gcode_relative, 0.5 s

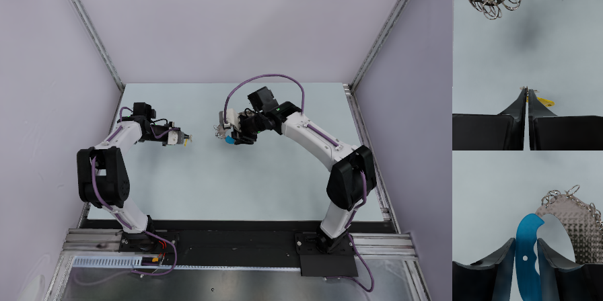R 326 2 186, 9 73 -68, 98 7 20, 27. L 366 190 137, 19 -87 -45, -85 8 -52, 2. Camera -171 14 939, 51 2 -86, 2 -100 -2

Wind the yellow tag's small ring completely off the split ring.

T1 G91 G1 X-7.9 Y66.4 Z-29.5 A8.0 B5.8 C-1.8 S0.0
T2 G91 G1 X-7.6 Y60.2 Z8.7 A4.2 B7.8 C10.3 S0.0
